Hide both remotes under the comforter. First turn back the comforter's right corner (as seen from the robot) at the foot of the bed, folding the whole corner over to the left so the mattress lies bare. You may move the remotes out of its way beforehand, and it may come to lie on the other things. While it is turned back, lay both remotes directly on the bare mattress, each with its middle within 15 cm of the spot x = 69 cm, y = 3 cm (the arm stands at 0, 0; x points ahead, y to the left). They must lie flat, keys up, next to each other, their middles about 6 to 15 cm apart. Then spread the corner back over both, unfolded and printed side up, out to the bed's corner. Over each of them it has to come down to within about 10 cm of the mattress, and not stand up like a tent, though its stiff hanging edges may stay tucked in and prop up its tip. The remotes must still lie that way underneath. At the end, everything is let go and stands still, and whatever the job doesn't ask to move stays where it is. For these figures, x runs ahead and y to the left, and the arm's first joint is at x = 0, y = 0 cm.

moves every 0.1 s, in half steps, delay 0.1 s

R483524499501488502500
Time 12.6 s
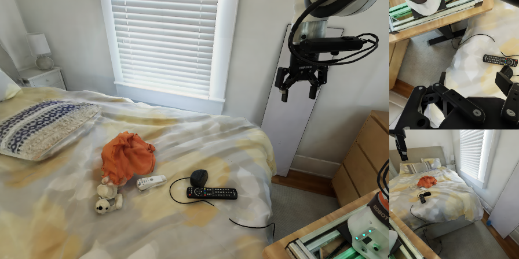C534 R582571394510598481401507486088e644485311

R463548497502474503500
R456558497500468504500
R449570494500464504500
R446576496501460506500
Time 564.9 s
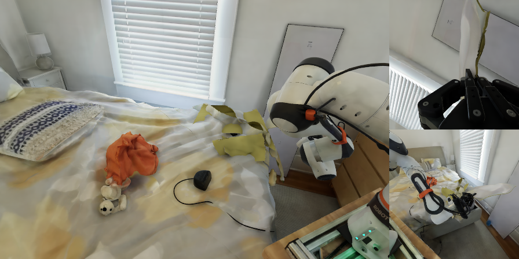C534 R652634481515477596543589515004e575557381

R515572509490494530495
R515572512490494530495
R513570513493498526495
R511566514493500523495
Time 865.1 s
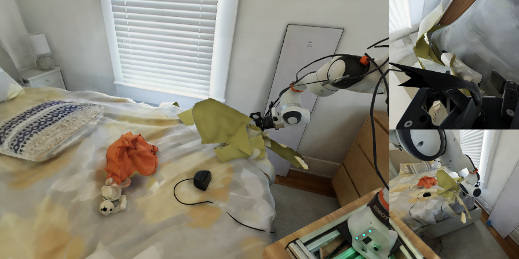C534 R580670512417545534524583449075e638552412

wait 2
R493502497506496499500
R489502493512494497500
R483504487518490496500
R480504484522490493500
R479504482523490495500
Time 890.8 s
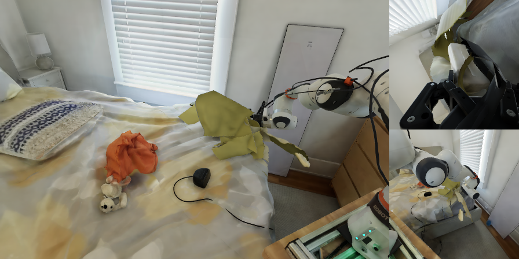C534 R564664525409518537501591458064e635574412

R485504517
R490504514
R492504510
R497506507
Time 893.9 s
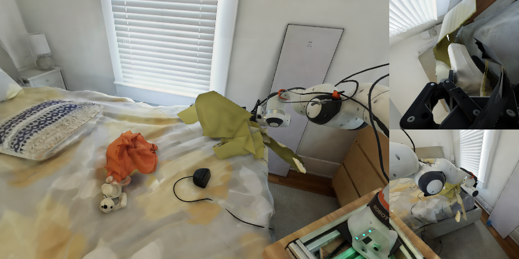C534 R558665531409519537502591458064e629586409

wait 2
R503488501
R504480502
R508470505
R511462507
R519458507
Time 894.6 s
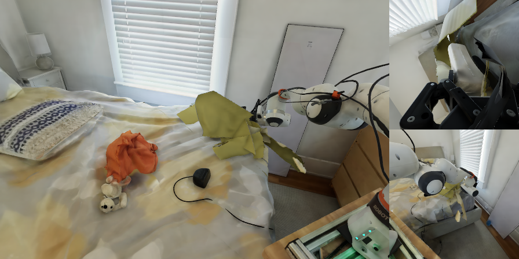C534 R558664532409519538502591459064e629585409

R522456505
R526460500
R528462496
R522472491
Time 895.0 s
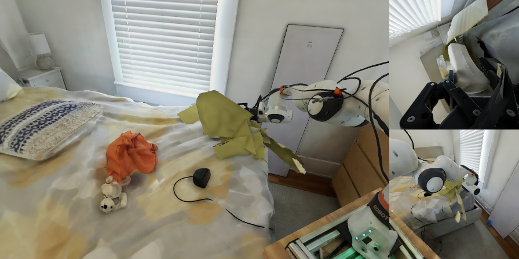C534 R560659535410519539502591460064e630583410

R516482488
R511492484
R507496481
R507498481
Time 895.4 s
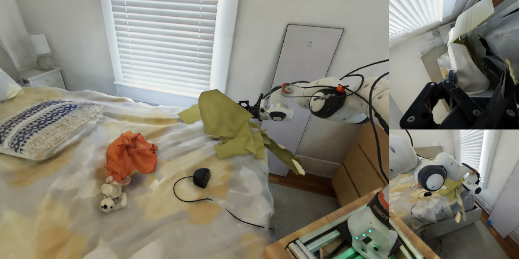C534 R562656536410518539501591460064e631580411

R507496484
R507498484
R506508482
R501518478
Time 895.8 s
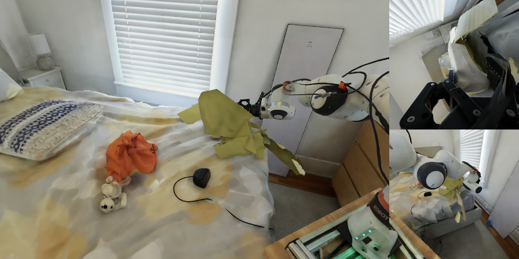C534 R563653536409518538501591460064e632577411

R496524479
R493522485
R496514493
R497504502
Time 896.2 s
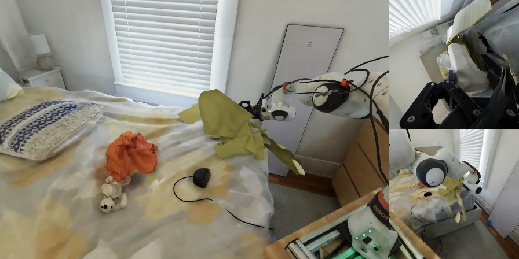C534 R563656533409520537502591458064e633575411

R497498507
R497496507
R497496507
R497496507
R497496507
R499498506
R499500506
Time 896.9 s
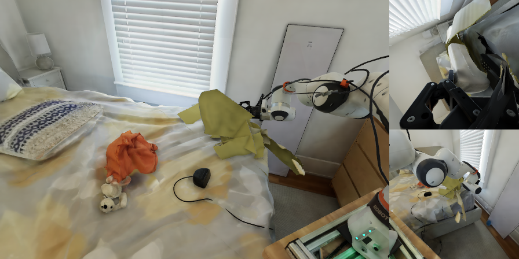C534 R563656533409519537502591458064e633575411

R499502503
R499504503
R499504503
R499504503
R519496507
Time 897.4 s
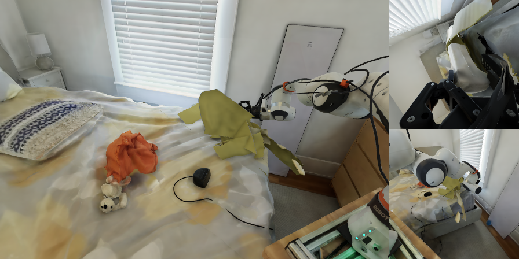C534 R563655533409519537502591458064e633575411

R536488513
R556480514
R568476514
R578478503494500501490
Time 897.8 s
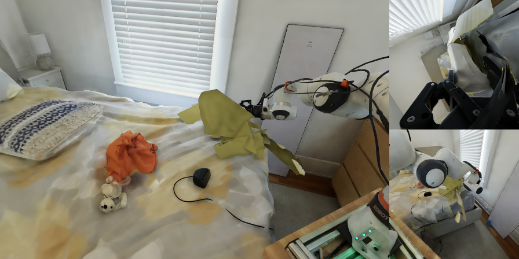C534 R567654535410518538502591460064e634576411

R578480493487502501490
R580482481480502503490
R579486467476504503490
R577488454473504503490
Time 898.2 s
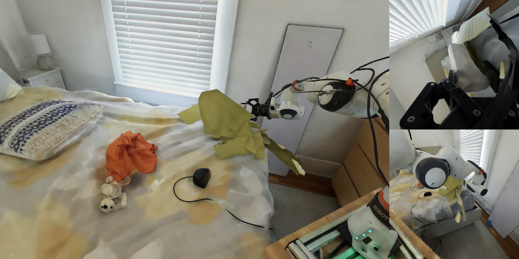C534 R578652538410517541498590457064e639574412

R575490443472504504490
R572492431470506505490
R568494424470508505490
R561494420470510505490
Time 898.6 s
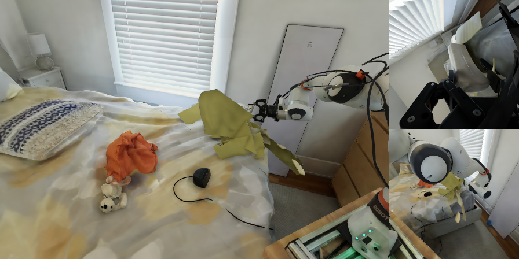C534 R589653534412519543494585448064e645566412

R551490423473510505490
R543488429477508505490
R528484443482506504490
R523484450483504503490
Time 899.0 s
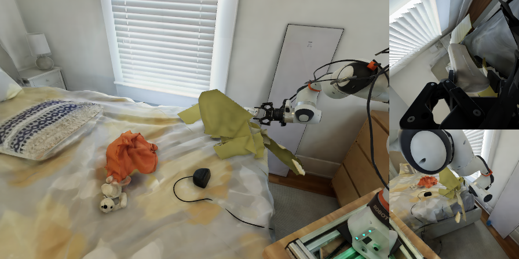C534 R596654527413522544489579440064e650558412

R521484454485504502490
R521484458488504503490
R522486460488506503490
R523486462488506503490
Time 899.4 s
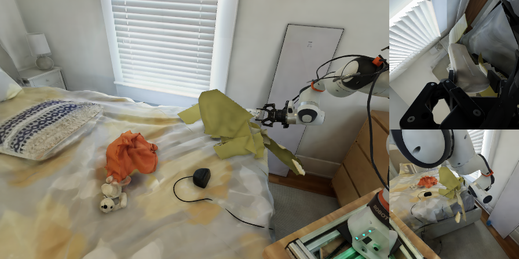C534 R598654523413523545487576437064e651554411

R522486463489504502490
R523486465489504502490
R519484469489504502490
R514484473491502501490
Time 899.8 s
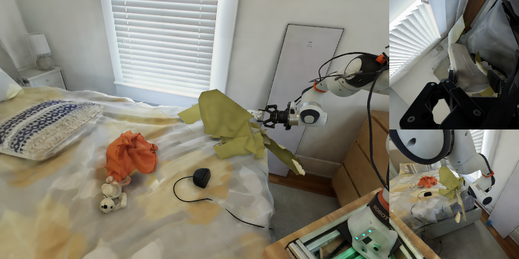C534 R600655521414523546485574435064e653552410

R510484478494502501490
R508484479e511468491
R506484480
R507484481
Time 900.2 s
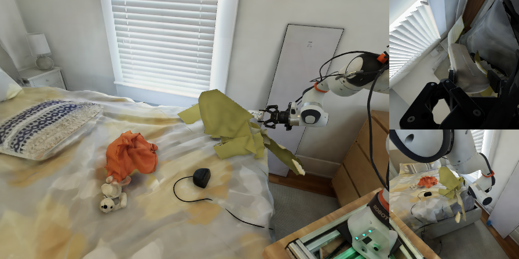C534 R601655520414523546485573434064e653550410

R506486482
R501492483
R498500485
R496506490
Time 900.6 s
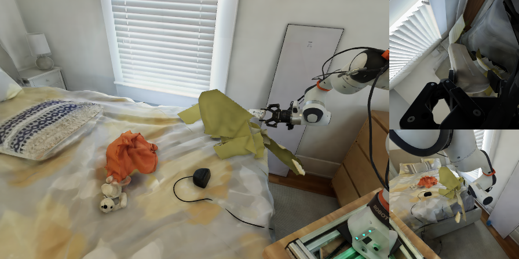C534 R602652519414523546484573433064e654547409

R498508497
R499508503
R501504506
R501504506
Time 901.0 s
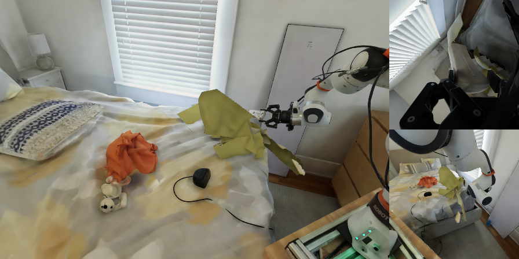C534 R601652517414524546484572432064e654546409

R501502506
R501502506
R501502506
R500502504
R500502504
R500502504
R499504503
R498504501
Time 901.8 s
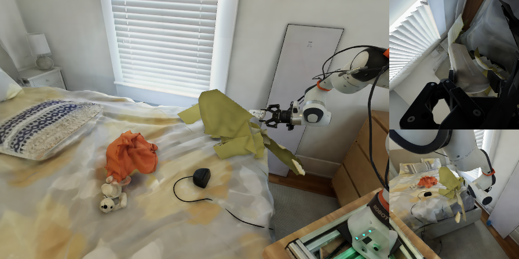C534 R602652518415524546484572433064e654546409

R498506501
R498506501
R498504501
hold
hold
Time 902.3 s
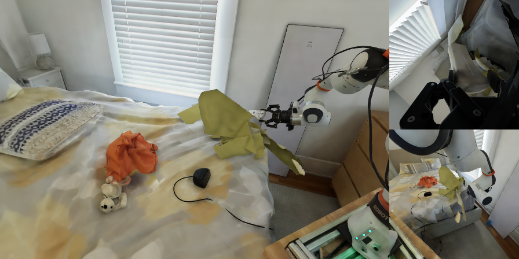C534 R602653518415524546484572433064e654547409

hold
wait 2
R502516492499500506490
R506532487497500511490
R508546483496502517490
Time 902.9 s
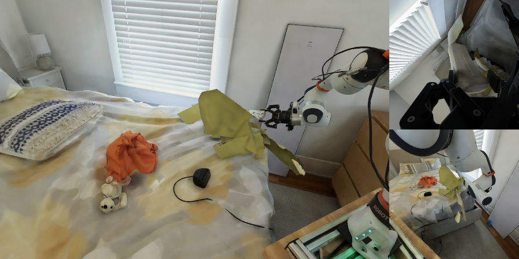C534 R602654518415524546483572432064e655548409

R510552482497502521490
R510548486498502523490
R508540490499502522490
R505522497501502516490
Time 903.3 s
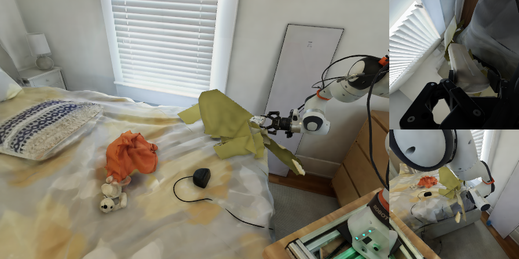C534 R603662514413519546478568430064e657555410

R500512500502502511490
R497508502503500508490
R494506501503500505490
R496508500503500505490
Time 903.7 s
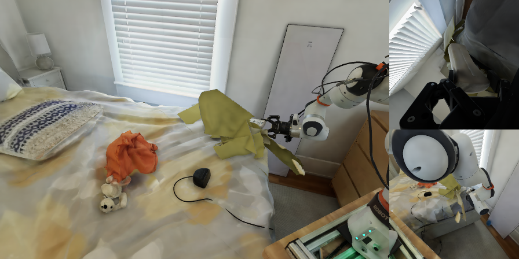C534 R603666514413516547475567430064e658560410

R496508498
R495510496
R493510497
R493508497
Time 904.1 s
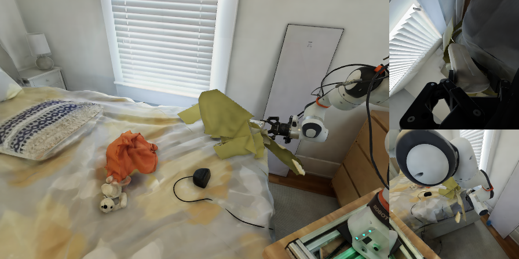C534 R603669513413516547475567430064e658563410

R494504499e508516497
R496500498e508512497
R497496499
R502496499
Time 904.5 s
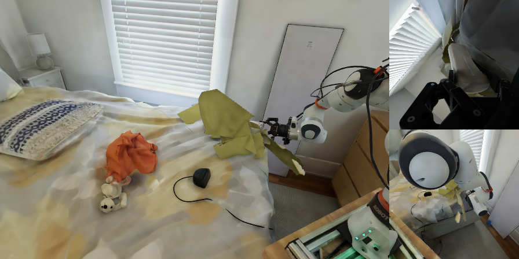C534 R602670513413515547474567430064e658564410

R503496501
hold
hold
hold
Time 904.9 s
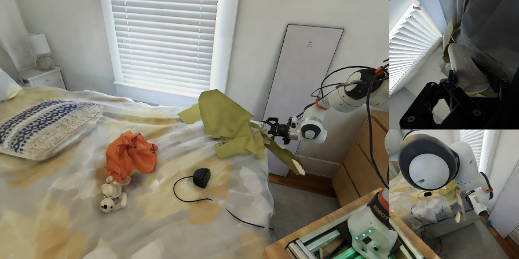C534 R602670513413515547474567431064e659565410

hold
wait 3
R492498495
R486500492500498500490
R481500488499496498490
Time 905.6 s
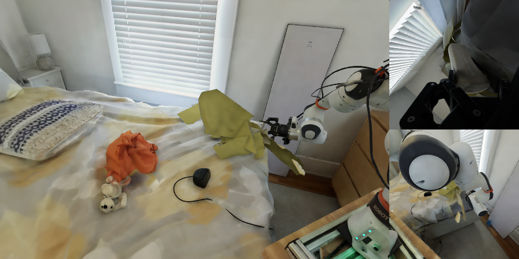C534 R602670513413514547474568431064e659565410

R480502487
R482502486
R482506486
R482510486
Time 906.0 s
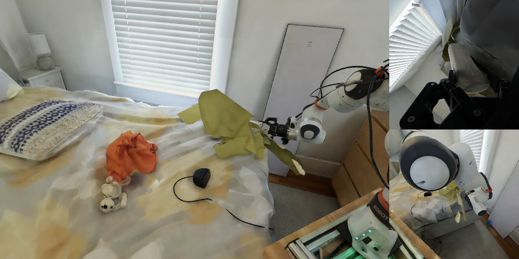C534 R600669513412514546474568431064e658565410

R484514486
R488516489
R492512491
R494508494
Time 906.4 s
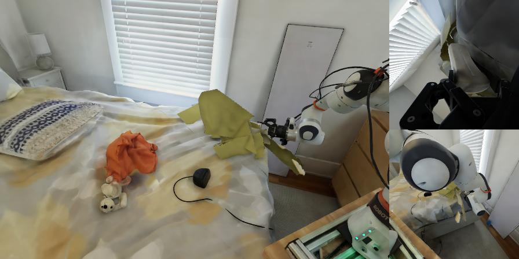C534 R598671512412513546475568431064e658565410

R495506496
R495506496
R495506496
R495506496
R497506495
R500506496
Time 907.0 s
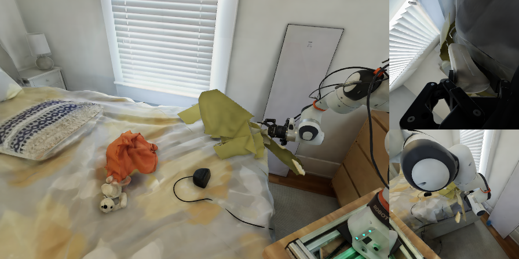C534 R597671511412513545475568431064e658566410

R501506497
R501506497
R501506497
R502506496
R502506496
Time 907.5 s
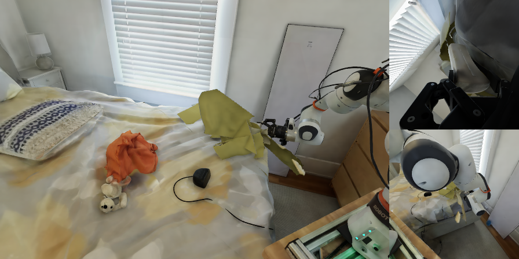C534 R597671511412513546475568431064e657565410

R502506496
R502506496
R502506496
R502506496
